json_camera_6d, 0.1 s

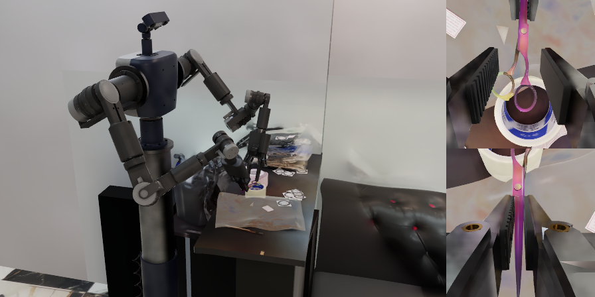R 90 163 1881, 30 60 74, 85 19 -50, 7. L 124 123 1921, -18 98 2, -86 -17 48, 35. Camera 892, 0 -94 -34
{"right": {"position": [0.090, 0.163, 1.881], "rotation": [0.436, -0.778, 0.453, 0.848, 0.185, -0.497], "gripper": 0.007}, "left": {"position": [0.124, 0.123, 1.921], "rotation": [-0.471, -0.068, -0.880, -0.863, -0.169, 0.475], "gripper": 0.035}}

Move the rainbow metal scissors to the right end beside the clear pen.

{"right": {"position": [0.090, 0.163, 1.881], "rotation": [0.436, -0.778, 0.452, 0.848, 0.187, -0.496], "gripper": 0.002}, "left": {"position": [0.123, 0.112, 1.914], "rotation": [-0.470, -0.076, -0.879, -0.863, -0.166, 0.476], "gripper": 0.040}}
